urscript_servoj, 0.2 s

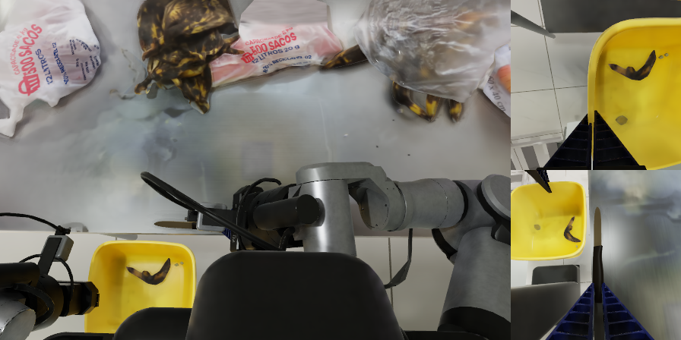R joints -57 -36 50 -136 -64 82 -80, 210 71 38, -1 59 -80, 100 -3 -4, 12. L joints 68 72 30 -148 69 57 67, 86 335 -58, 8 -17 -98, -2 -99 17, 5. Camera 137 -9 861, 21 3 -98, 1 -100 -3
servoj([-0.9932, -0.6278, 0.8718, -2.3747, -1.1213, 1.4347, -1.4027]) # right
rq_move(225) # right
servoj([1.1793, 1.2521, 0.5264, -2.5764, 1.2019, 0.9907, 1.1631]) # left
rq_move(243) # left

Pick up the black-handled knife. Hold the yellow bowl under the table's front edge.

servoj([-0.9566, -0.7345, 0.7696, -2.3388, -1.2625, 1.3973, -1.5056]) # right
rq_move(255) # right
servoj([1.3558, 1.1234, 0.8416, -2.6078, 1.4668, 1.0683, 1.3677]) # left
rq_move(255) # left
